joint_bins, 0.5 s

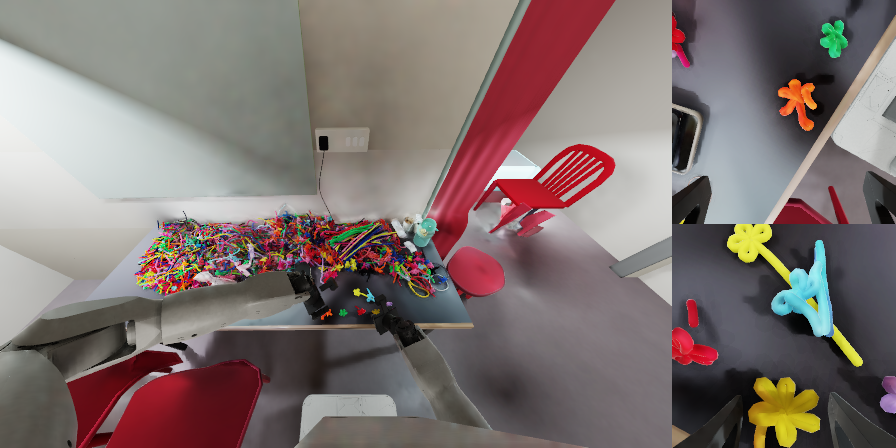R joints 16 -13 16 94 1 -34 11, 441 -117 21, 57 28 -77, 44 -90 0, 51. L joints 53 52 -94 -104 58 53 -1, 443 141 134, 10 -17 -98, -87 -49 -1, 89. Torso joints -135. Base. Camera 157 61 899, 69 1 -73, 0 -100 -1

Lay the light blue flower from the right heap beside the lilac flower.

129 128 128 134 128 127 128 147 128 128 128 128 128 128 128 255 128 128 128 128
